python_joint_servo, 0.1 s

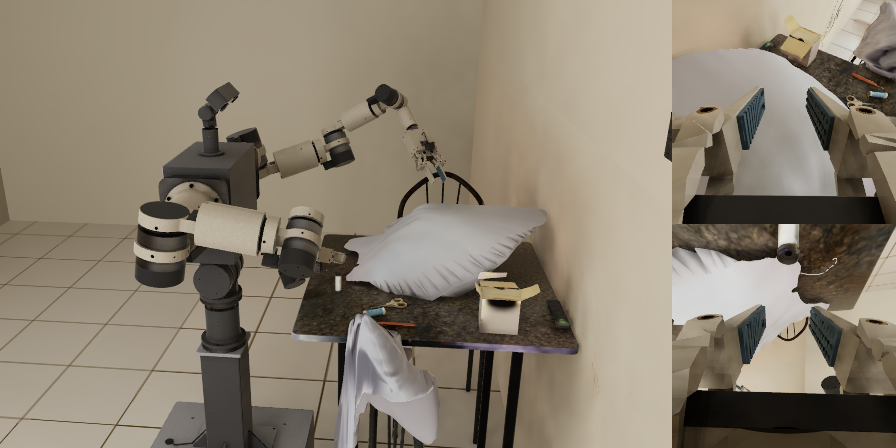R joints -10 92 132 100 -32 -44 128, 333 74 117, 37 83 -43, -91 41 0, 37. L joints -17 72 -22 -37 -106 78 33, 630 296 303, 42 -64 -65, -84 -55 0, 36. Camera 514 -1715 876, -10 93 -34, 99 10 0
right.servo_j([-0.171, 1.602, 2.303, 1.740, -0.555, -0.770, 2.234])
right.gripper.move(0.037)
left.servo_j([-0.301, 1.249, -0.390, -0.647, -1.854, 1.366, 0.578])
left.gripper.move(0.036)

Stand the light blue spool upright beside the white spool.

right.servo_j([-0.144, 1.579, 2.316, 1.724, -0.587, -0.691, 2.214])
right.gripper.move(0.038)
left.gripper.move(0.037)
